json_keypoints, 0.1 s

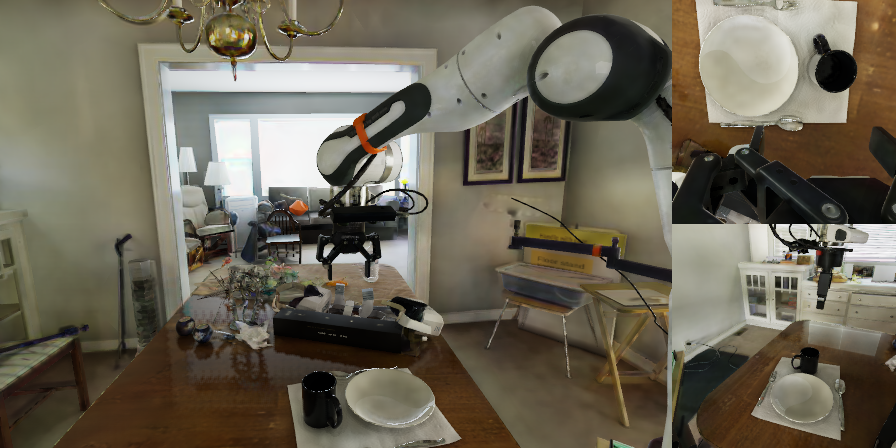R 601 -113 331, -4 5 -100, 64 77 2, 89. Camera 138 536 611, 60 -78 -18, -79 -61 -1
{"arm": {"points": [606.0, -119.8, 450.8, 566.3, -155.0, 330.2, 635.6, -71.5, 331.9]}}

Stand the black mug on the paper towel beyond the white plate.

{"arm": {"points": [605.3, -119.8, 449.7, 562.8, -155.3, 330.2, 631.2, -71.2, 330.0]}}
